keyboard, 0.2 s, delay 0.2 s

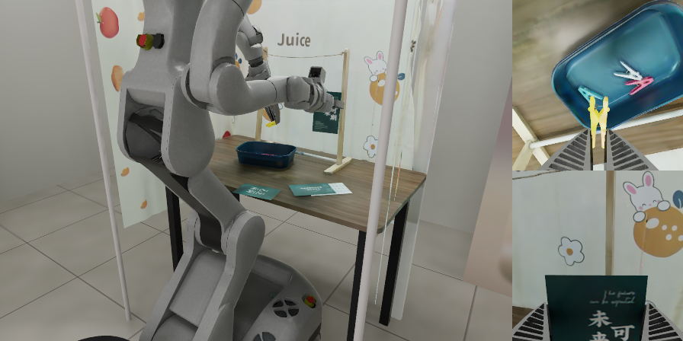R 251 233 1275, 41 26 87, 90 0 -43, 98. L 78 324 1437, 32 93 20, -56 1 83, 13. Camera 516, 0 35 94, 100 0 0

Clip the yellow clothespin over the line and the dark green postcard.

R> x2 L> d4 r27 i3 e6 l4 x4
